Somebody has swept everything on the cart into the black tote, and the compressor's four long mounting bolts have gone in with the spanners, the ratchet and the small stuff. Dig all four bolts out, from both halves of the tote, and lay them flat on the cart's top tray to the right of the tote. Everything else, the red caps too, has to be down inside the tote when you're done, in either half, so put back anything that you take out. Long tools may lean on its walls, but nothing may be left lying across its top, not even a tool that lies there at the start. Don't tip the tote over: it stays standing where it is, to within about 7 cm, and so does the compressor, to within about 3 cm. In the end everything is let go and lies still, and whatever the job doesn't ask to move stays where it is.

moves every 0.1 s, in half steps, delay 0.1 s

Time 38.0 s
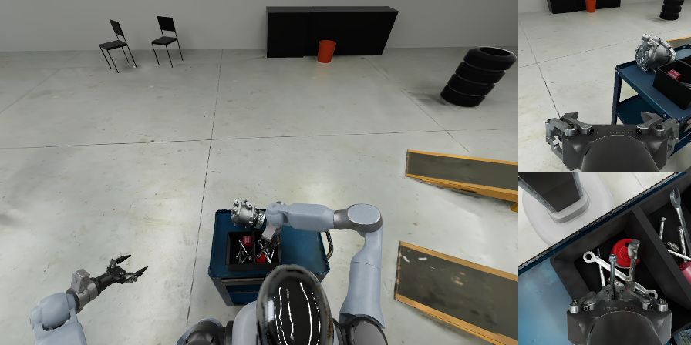C547 R512777363494599487412501548007e597669344 L370734336538559572589499454104e394706211

R512400503
R510412502e513432479
R506440500e503440482
R507458505
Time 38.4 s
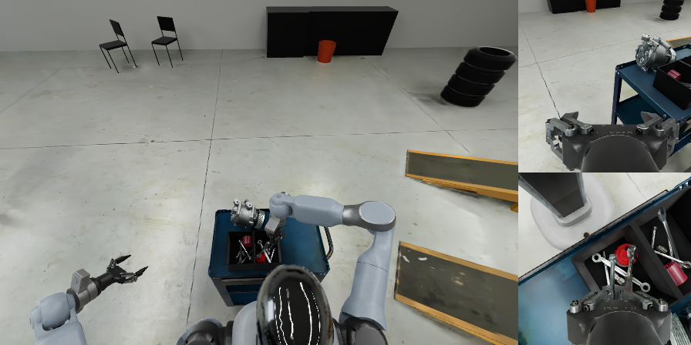C547 R515759364493599487412500548007e600659340 L370734336538559572589499454104e394706211

R503484499
R501492498
R499496497
R499496497
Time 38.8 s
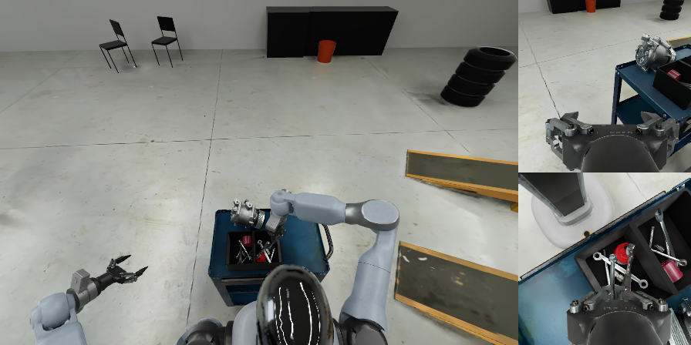C547 R515756364494599488412500548007e601655339 L370734336538559572589499454104e394706211

R498496499
R498496499
R500496500
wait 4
R513498501502498501494
R527498502
R562500506509490499494
R589502508513484499494e564470453
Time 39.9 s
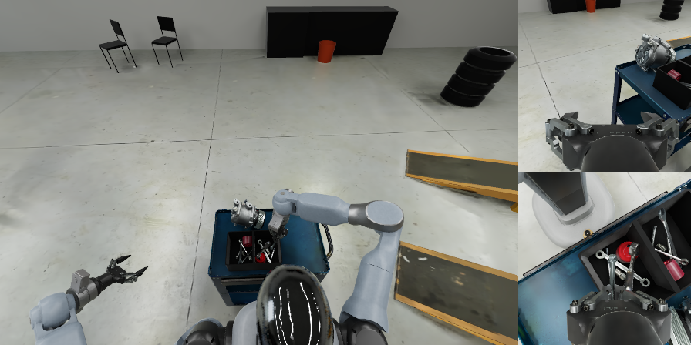C547 R519755364493599490411499546007e605654336 L370734336538559572589499454104e394706211

R608500505520480499494e583468434
R618498507525476497494
R614502501523474496494
R604506499524472494494
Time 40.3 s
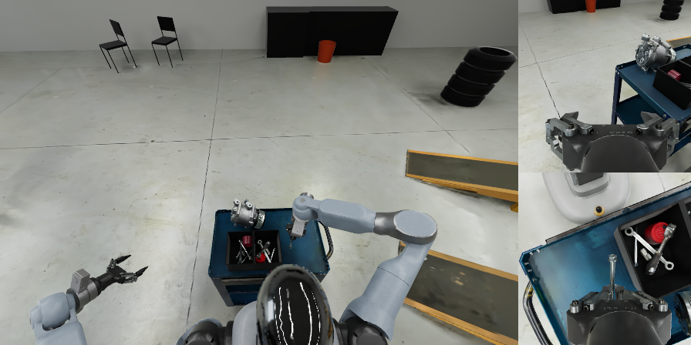C547 R542755367495600504405494531007e621651324 L370734336538559572589499454104e394706211

R590516497522476494494
R578526495519478495494
R562544497517480496494
R553556496515482495494
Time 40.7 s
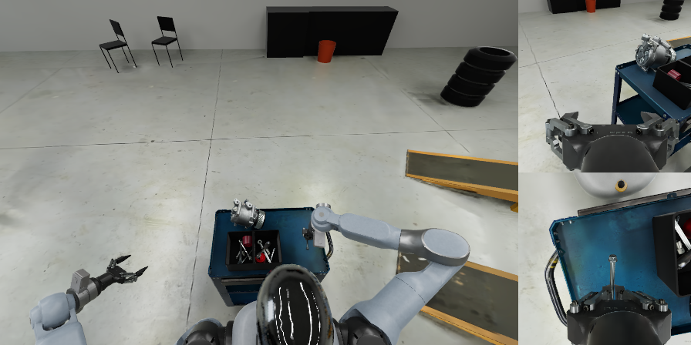C547 R560758369497598521401494513007e635655310 L370734336538559572589499454104e394706211

R538574492513482494494
R528586490511484494494
R513596488509486495494
R504598489509490495494
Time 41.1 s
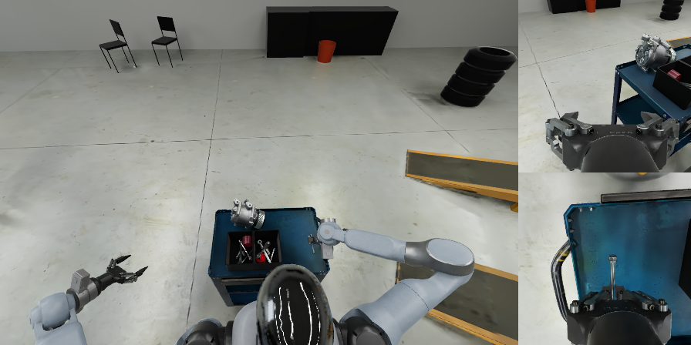C547 R567772370498595531400498500007e640662306 L370734336538559572589499454104e394706211

R500580489503494497494
R500560489
R504538501
R504530500
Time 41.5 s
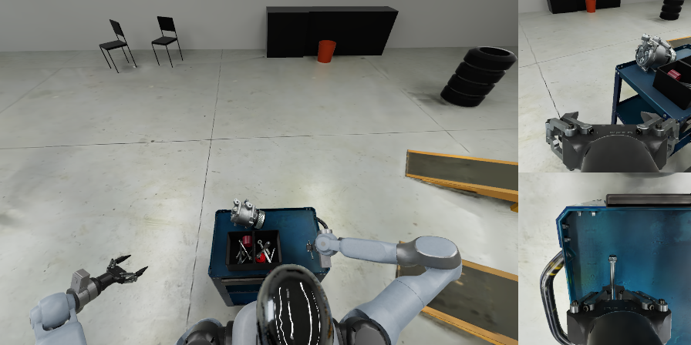C547 R567786368498594534400499496007e639667310 L370734336538559572589499454104e394706211

R502518501500500500514
R502508501500500500512
R502502501501500498509
hold
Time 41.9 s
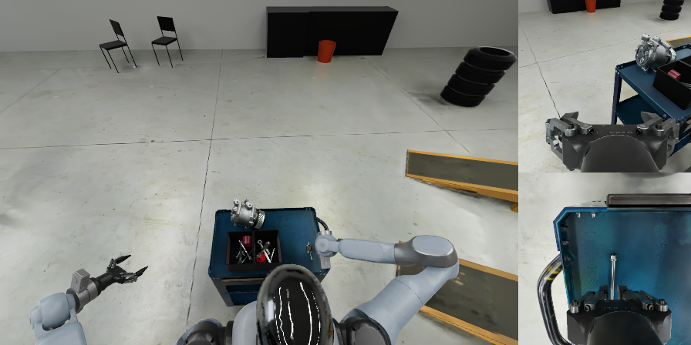C547 R567788368498594534400499496016e638668311 L370734336538559572589499454104e394706211

hold
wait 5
R500486500
R500470500
R497432501500504500500
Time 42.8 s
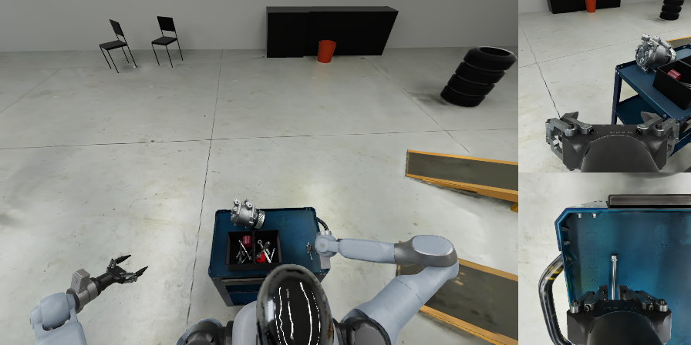C547 R568787368499594533400500496017e638667311 L370734336538559572589499454104e394706211

R495404502500506500500
R477398504500508500500
R468408500498510499500
R449424497499510497500
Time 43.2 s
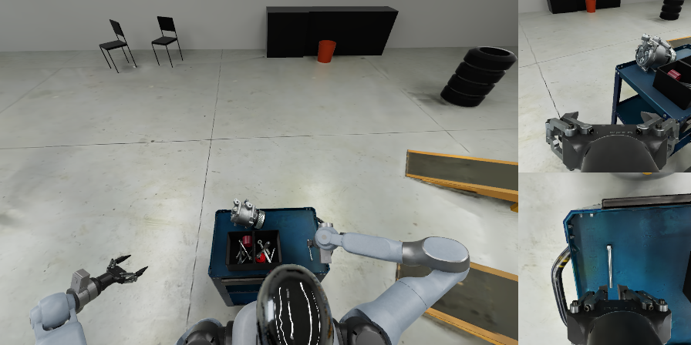C547 R566771367502595531400501502017e638661308 L370734336538559572589499454104e394706211

R441436496499512497500
R423456488499512497500
R414468489499514497500
R395484482496518494500
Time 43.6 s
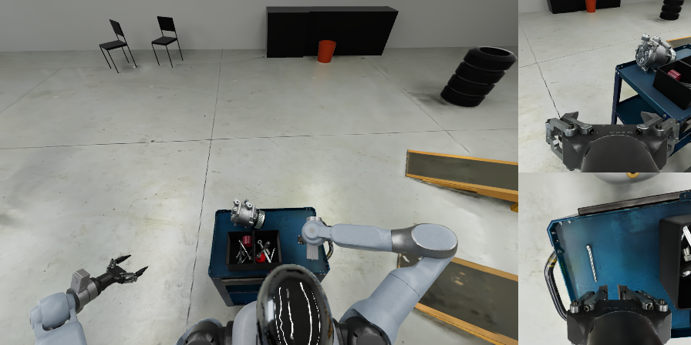C547 R553760365506595529401503512017e628654319 L370734336538559572589499454104e394706211

R383494481496522494500
R371500478498520495500
R373500479498522495500e339472569
R386500482497516497500e353470544
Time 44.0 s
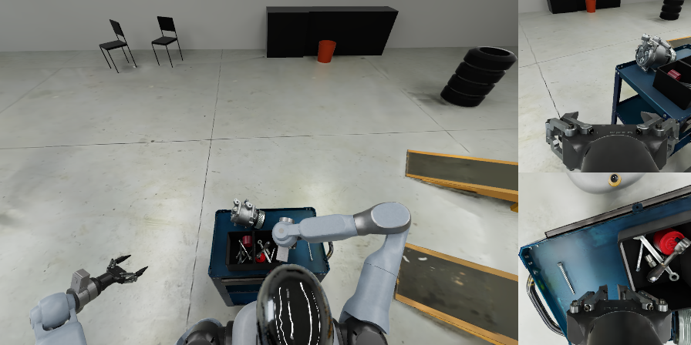C547 R529760359515596524404508527017e602650336 L370734336538559572589499454104e394706211

R405494496501512496500
R436494498501508498500
R457498495
R483498500e475488498
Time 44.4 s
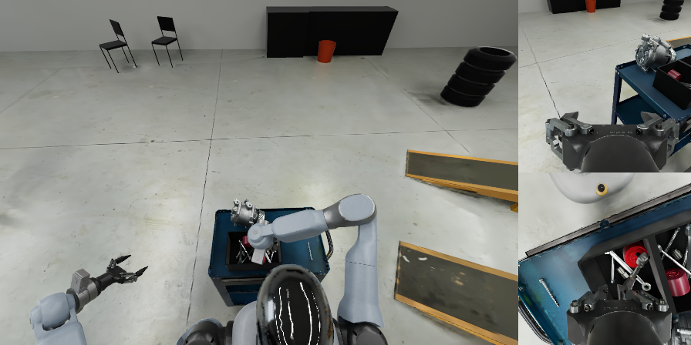C547 R512759357518596523406510533017e581647342 L370734336538559572589499454104e394706211

R494498500e484486496
R500496506
hold
hold
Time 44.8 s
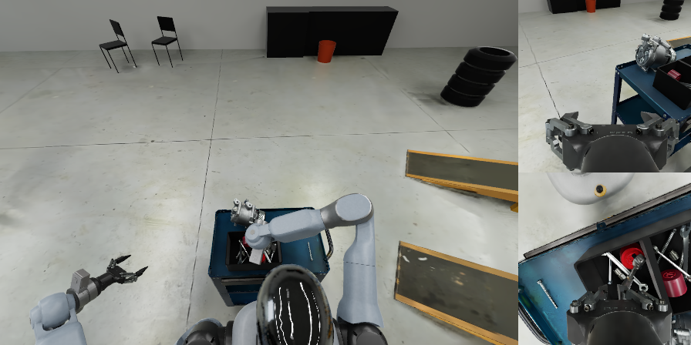C547 R511759356518596522406510534017e578646342 L370734336538559572589499454104e394706211

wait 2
R503512503503502499500
R506528507505502498500
R512560513516498493500
R517582517523496490500
R522594511512496492500
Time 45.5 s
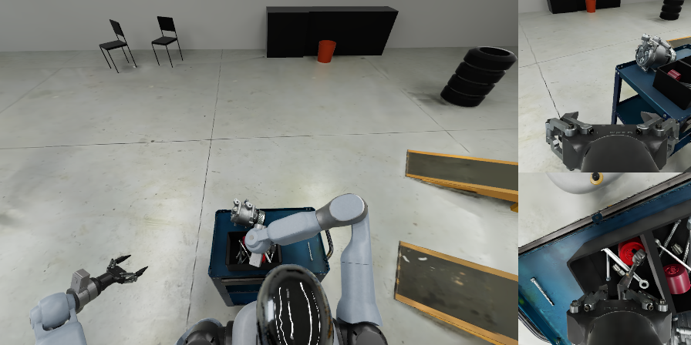C547 R512767360521593531407509535017e574648344 L370734336538559572589499454104e394706211

R525592519503498497500
R521570523
R515550517e517560516
R506532513e521556513
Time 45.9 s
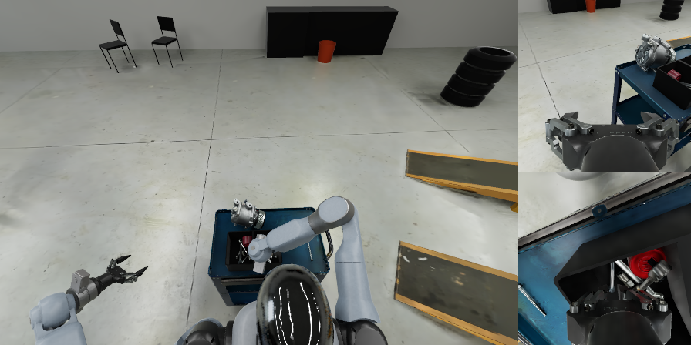C547 R516782364522591535406510534017e570657347 L370734336538559572589499454104e394706211

R507528503
R503520503
R504518506
R503512503500500500483e516534504
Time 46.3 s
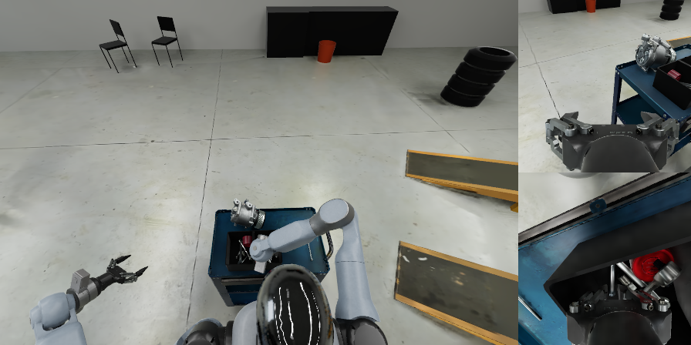C547 R517787366522591535407510534017e573664348 L370734336538559572589499454104e394706211

R501506503500500500483e517534505
R500504496498502499490
R498504495498500499494
R498504495500500500494
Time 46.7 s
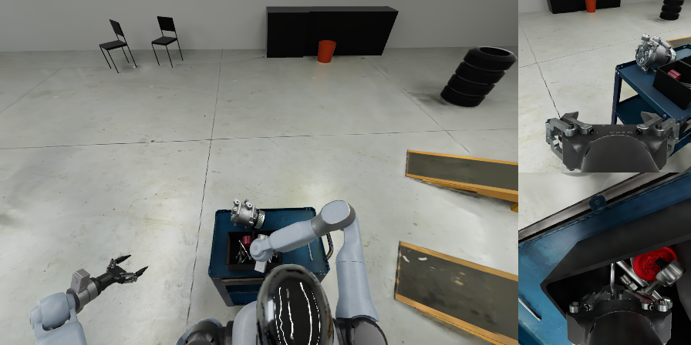C547 R517788366523591535407510535006e575668349 L370734336538559572589499454104e394706211

R500504496500500500494
R500504496
R500504496
R500504496
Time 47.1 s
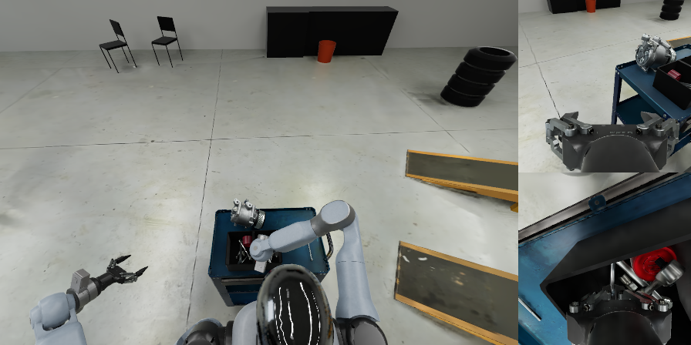C547 R517788367523591535407510535006e575668349 L370734336538559572589499454104e394706211

R500504496
R499502504498496499494
R497502512498490499494
R498500527499486502494
R498498536502484501494e527508498
R504492538503484499494e529508497
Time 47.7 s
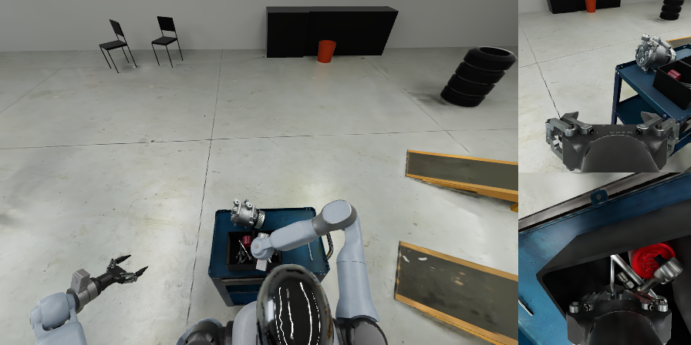C547 R516788370520591536404510527007e576667349 L370734336538559572589499454104e394706211

R499490530500484500494
R497460523499490502494
R500432515
R497410507
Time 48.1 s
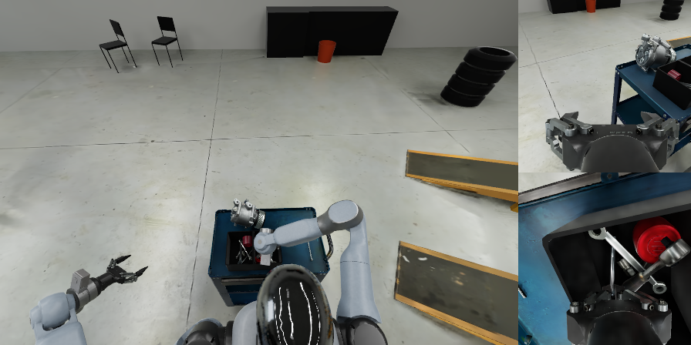C547 R517783374517591537402510518007e581665348 L370734336538559572589499454104e394706211

R497404501
R497408503
R499418504
R498444499
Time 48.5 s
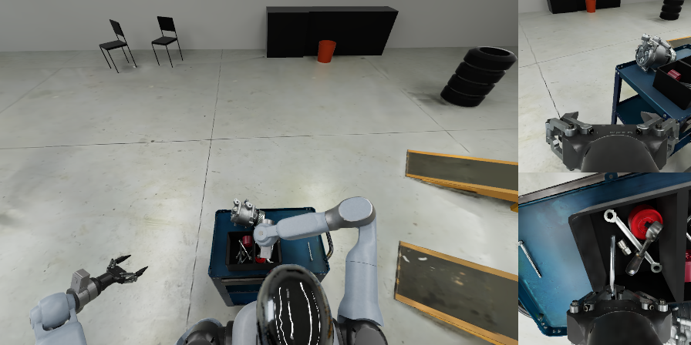C547 R517766375516591538402510518007e585655344 L370734336538559572589499454104e394706211

R499462502e494456487
R501484498e491468490
R500490504
hold
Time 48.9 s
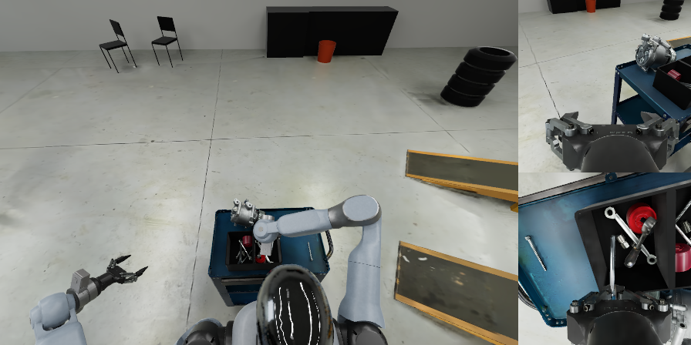C547 R516759375516591538402510518007e586649342 L370734336538559572589499454104e394706211

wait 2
R515498500
R530498501500498500494
R568496502499494502494
R596494502499490504494e599474452
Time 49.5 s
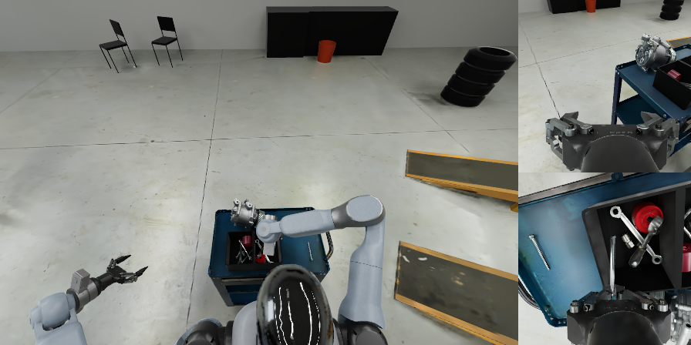C547 R521759375515591538402509517007e591648340 L370734336538559572589499454104e394706211

R612494500499490504494e616476437
R610494499500488504494
R599506495500488506494
R587514494498490506494
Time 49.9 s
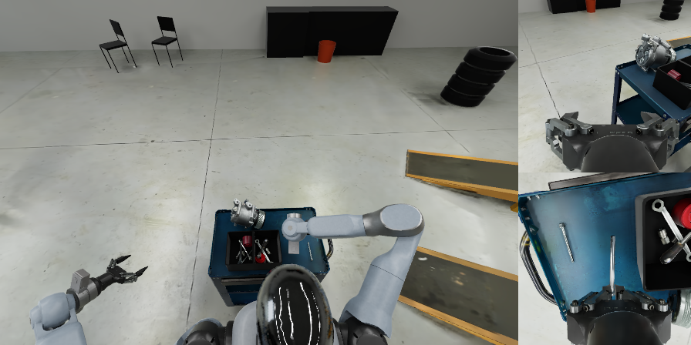C547 R542758376509592539401506508007e612646328 L370734336538559572589499454104e394706211

R571530494498490506494
R563538499500492504494
R549556496499494504494
R536568495499492504494
